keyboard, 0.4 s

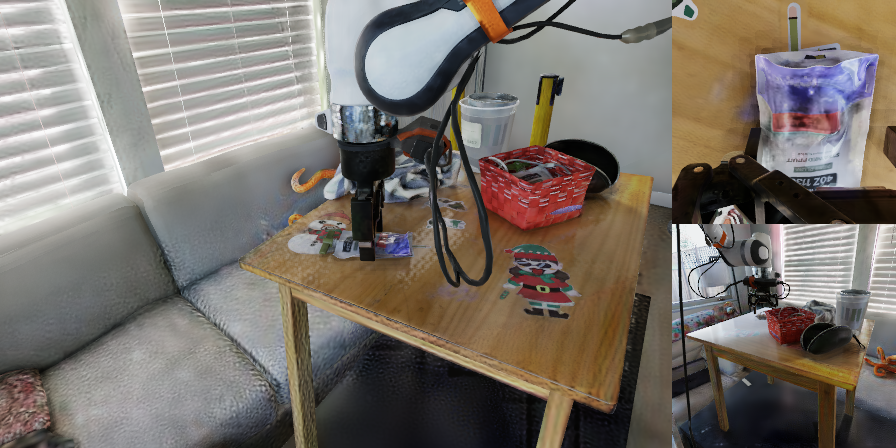R 31 337 557, 2 100 -4, -21 -4 -98, 87. Camera 348, -3 47 88, 100 7 0

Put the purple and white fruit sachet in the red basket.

-
